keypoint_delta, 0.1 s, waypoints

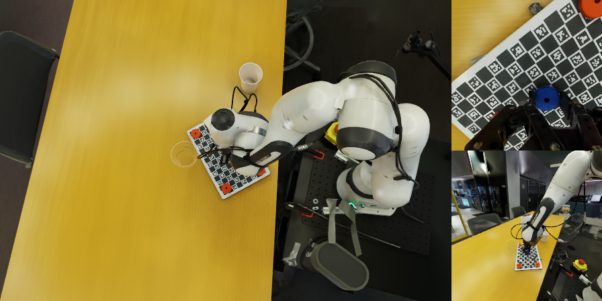R 14 1369 425, 6 100 4, -17 5 -98, 36. Camera 1404, 0 95 30, 100 0 0

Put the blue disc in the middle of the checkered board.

R501504501487502466500499536
